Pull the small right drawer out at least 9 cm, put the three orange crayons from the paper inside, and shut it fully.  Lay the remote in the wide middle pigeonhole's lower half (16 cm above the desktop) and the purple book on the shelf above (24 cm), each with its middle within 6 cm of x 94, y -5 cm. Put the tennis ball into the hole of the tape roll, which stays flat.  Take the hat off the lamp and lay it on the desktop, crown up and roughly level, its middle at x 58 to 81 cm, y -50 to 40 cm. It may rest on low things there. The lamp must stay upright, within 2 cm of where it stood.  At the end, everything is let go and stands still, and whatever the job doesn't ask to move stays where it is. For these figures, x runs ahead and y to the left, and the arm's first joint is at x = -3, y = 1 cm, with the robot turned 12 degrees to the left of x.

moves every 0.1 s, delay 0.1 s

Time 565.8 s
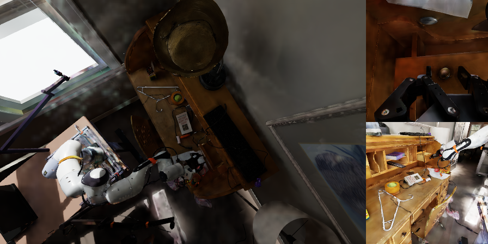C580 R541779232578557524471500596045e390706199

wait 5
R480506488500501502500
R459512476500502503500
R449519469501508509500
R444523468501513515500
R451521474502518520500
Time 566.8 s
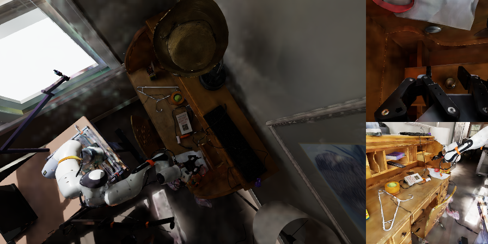C580 R533787224577561520477498597045e388702200

R458516481502520522500
R464515487502522524500
R466517488502522525500
R467519486502522525500
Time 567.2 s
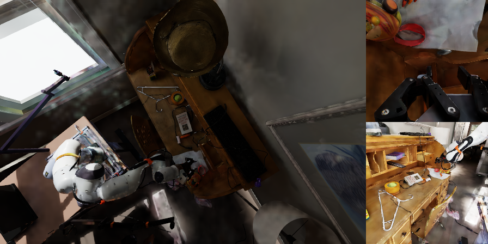C580 R526793218566575506498493600045e388693208

R467522485502522524500
R468525484503523524500
R470526484503523524500
R472526486503522524500
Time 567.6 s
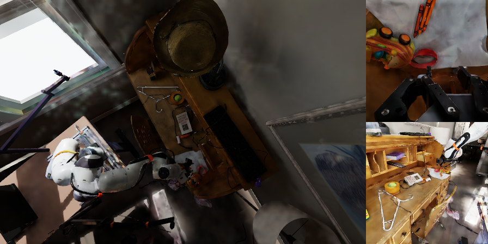C580 R518800212545589493524495597045e388689218

R474526487504522524500
R478523491504518520500
R483522494504515516500
R489519499504509511500
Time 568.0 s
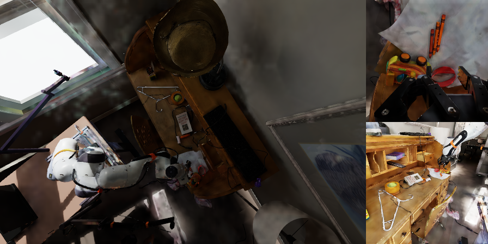C580 R513803208528595487541500591045e389690221

R492516502503505508500
R493513504503503506500
R493511505503502505500
R492510505503501504500e501504495
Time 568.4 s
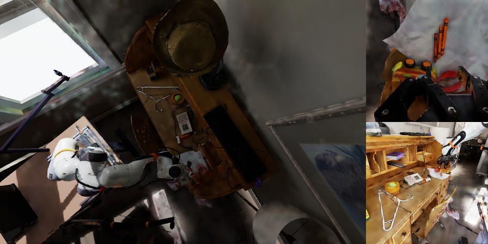C580 R513805208525596486544501590045e390692221

R492509505503501504500e501503495
R493508505503501503500
R496505504503500502500
R498502503
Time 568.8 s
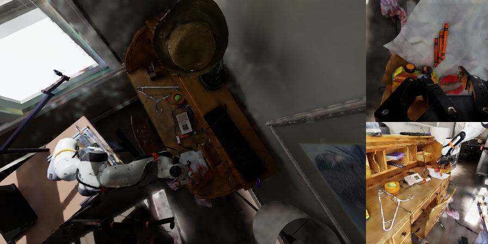C580 R511807208522597487545501589045e391692221

hold
hold
hold
hold
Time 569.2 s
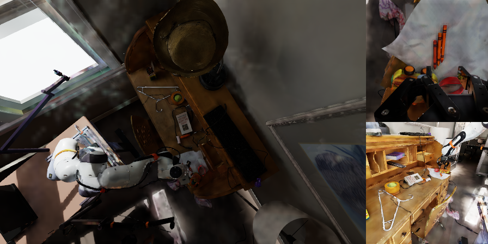C580 R511807209522597489546500589045e391693220

hold
hold
hold
hold
R503515498
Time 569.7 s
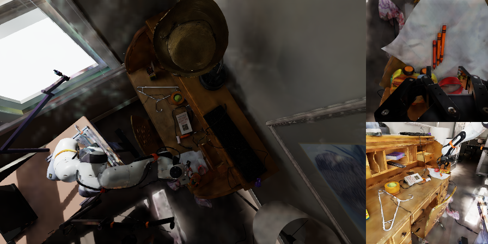C580 R511807209522597489545500589045e391693220

R505527496
R508535495
R509531495
R511527494499499498500
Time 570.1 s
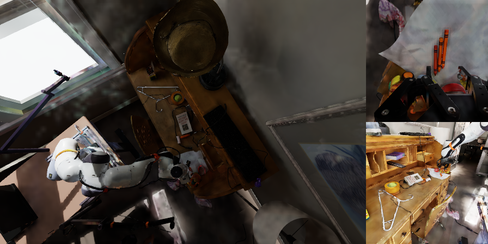C580 R510815209519598490545500589045e393697219

R512521494499498497500
R512517494499498497500
R511515495499499497500
R511513496499499496500
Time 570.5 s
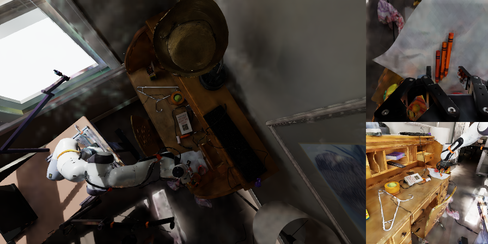C580 R511821208518598491544500590045e395702218

R510510496498499496500
R509509497498499496500
R508509497498500497500
R507509497498500497500
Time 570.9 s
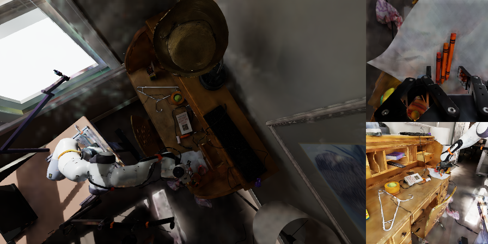C580 R512824208519598491544500590045e396705218

R507508497498500497500
R507505497498500497500
R508503497498499496500
R507501497498499496500
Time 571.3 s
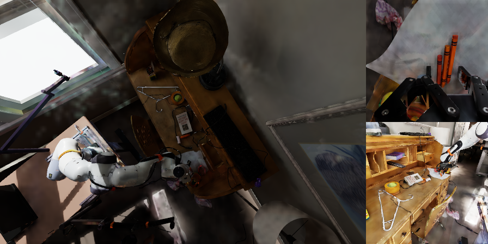C580 R512826208519598491544500590045e396706218

R507500497498499497500
R506500497498500497500
R506500497498500497500
R505501497498500497460
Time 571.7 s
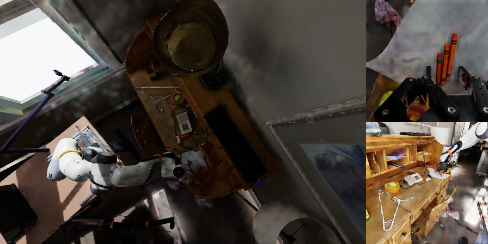C580 R513826208520598491544499590045e396707218

R503502498498500498460
R501501499498500499460
R500500500499500500468
R499501501499500500477
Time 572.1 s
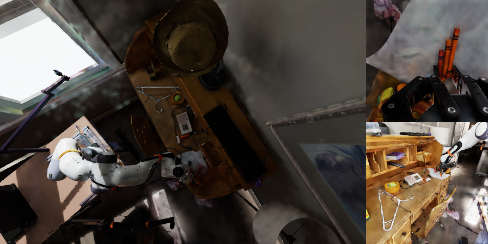C580 R514826207522597490543500590020e397707218

R498501501500501500481
R498502501500501500481
R498502501500501500481
R498501501
R498501501
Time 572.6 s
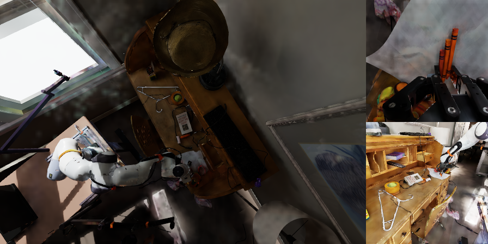C580 R514826207522597489543500590020e397707219

R498501501
R498501501
R498501501
R498501501
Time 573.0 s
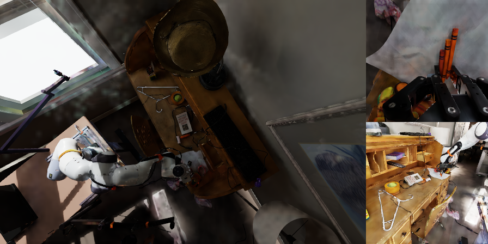C580 R514826207522597489544500590019e396705219

R498501501
R498501501
R498501501
R498501501
R498501501
R498501501
R498501501
R498501501
R498501501
R498501501
R498501501
R498475501
R498449501
R501425506500498498490
R502407510499497497490
R503403519498495494490
R504406525497492491490
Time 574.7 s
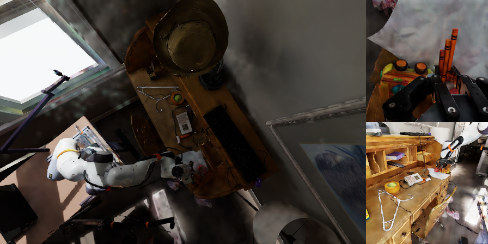C580 R520802210531594488541498591019e392695221

R505411530496491489490
R508415531496490487490
R512417532496489485490
R515418531495490483490
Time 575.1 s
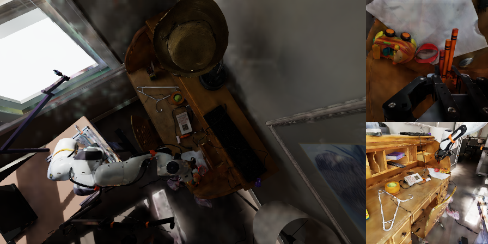C580 R525780219544589488533496594019e386685224

R521425531495491479490
R526432531496492476490
R531446528496494473490
R535457524497495472490
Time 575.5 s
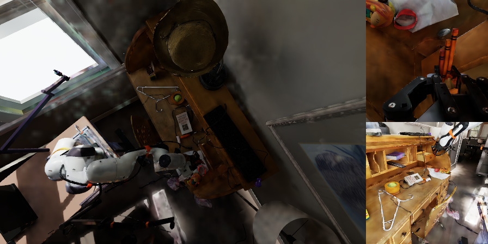C580 R535758232569572491522491597019e384680230

R530468518498497476490
R528476513498498481490
R520484506498499488490
R516486500498500493490
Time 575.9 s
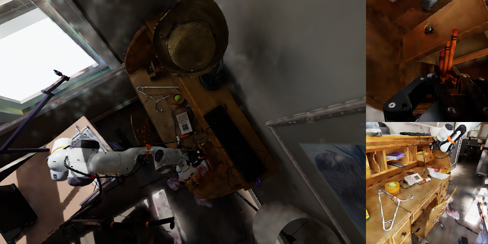C580 R540754237580559492518488598019e385682236

R513487496498500496490
R511487494498500497490
R510488493498500497490
R510489494
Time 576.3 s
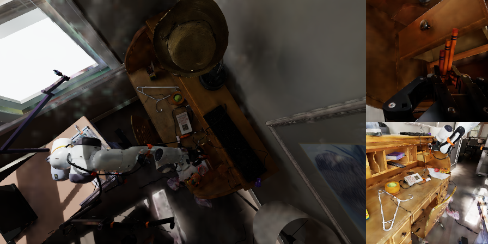C580 R541753237582557492518488598019e386683238

R508492495
R506495498
R503499499
hold
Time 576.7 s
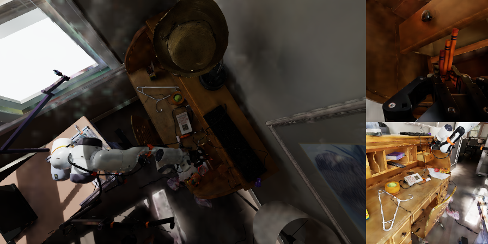C580 R543751236583556492517489598019e386684237

hold
hold
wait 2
R511500506501501497490
R523500513502501493490
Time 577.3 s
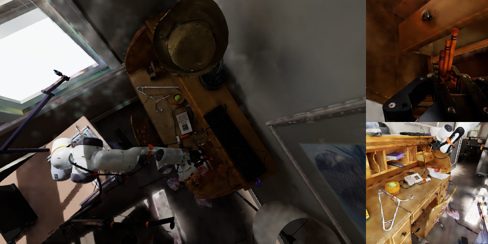C580 R544751236583555491518488598019e388687239

R534501520503500490490
R541503525503500488490
R538512522501499492490
R533519518498498496490
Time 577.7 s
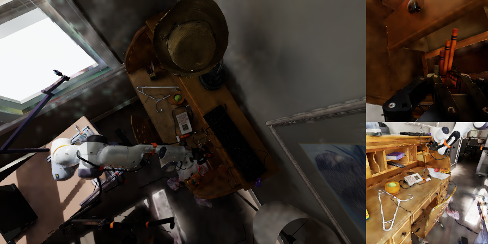C580 R552753243587549492516486598019e392695241

R526524512497497500490
R521527506495497504490
R518528502494497506490
R516527500493496508490
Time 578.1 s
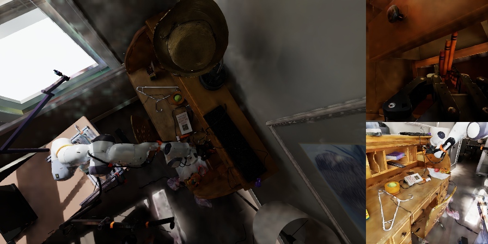C580 R557761247586550493514489598019e396703241

R512518499494497506490
R510517499494496507490
R509517500494496509490
R507515501495496509490
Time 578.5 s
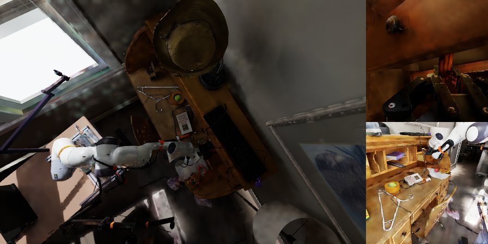C580 R559768247582557493511496599019e399710238

R506513502495495510490
R504512501496495510490
R503512502496495511490
R503508502497496508490
